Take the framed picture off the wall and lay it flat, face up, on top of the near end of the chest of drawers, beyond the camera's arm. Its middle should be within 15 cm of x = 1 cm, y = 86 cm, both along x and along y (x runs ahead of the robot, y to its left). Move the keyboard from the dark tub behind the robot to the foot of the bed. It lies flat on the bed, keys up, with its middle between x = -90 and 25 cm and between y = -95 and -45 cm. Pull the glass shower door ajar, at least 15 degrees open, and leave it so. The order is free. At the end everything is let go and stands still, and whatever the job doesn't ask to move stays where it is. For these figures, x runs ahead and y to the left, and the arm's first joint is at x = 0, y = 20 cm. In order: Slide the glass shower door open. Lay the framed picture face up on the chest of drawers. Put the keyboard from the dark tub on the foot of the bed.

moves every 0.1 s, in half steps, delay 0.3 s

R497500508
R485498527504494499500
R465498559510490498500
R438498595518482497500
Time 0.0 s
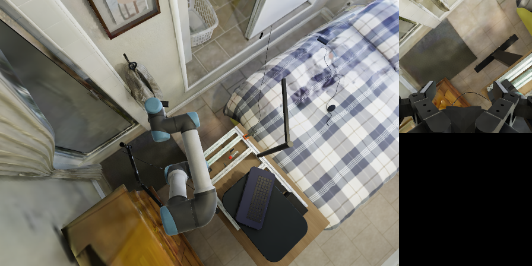C577 R445780329498600499600502495085

R404502629525474497500
R366508659531468497500
R325520679537464496500
R351518641531470497500
R320532644533468498500
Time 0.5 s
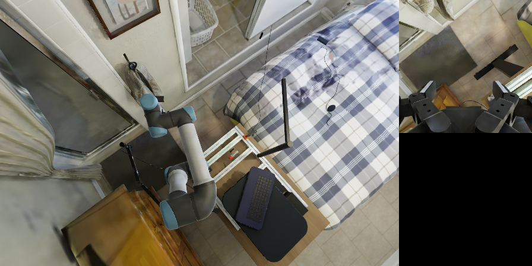C577 R437780341499600508600501503085

R286548640536466499500
R323542607530472499500
R283560605533468502500
R250578592536466505500
R295566568529474504500
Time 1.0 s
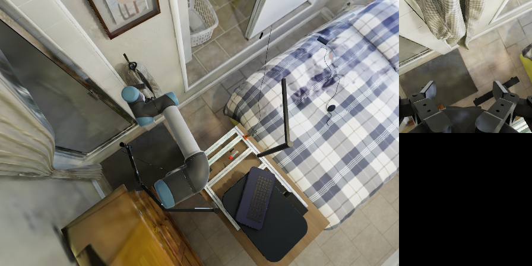C577 R410784365497597525598497520085

R264584555533470507500
R245600534535470508500
R295584519526476507500
R280600501529474508500
R278608480528474511500
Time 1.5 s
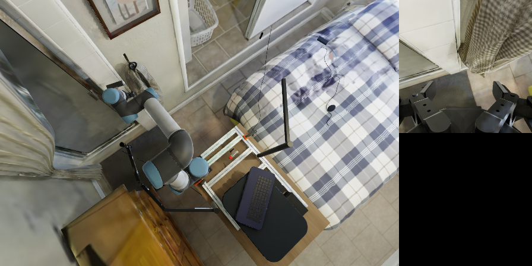C577 R373795378489590542593495536085

R276618464528474513500
R326596466523480508500
R344592457521482509500
R374580456516484507500
R402564463513488506500
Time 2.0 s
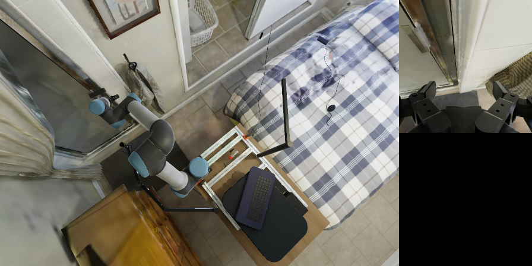C577 R343809376479583552589494546085

R433546472508492503500
R460530481505496502500
R479520489
R489512494
R494510496
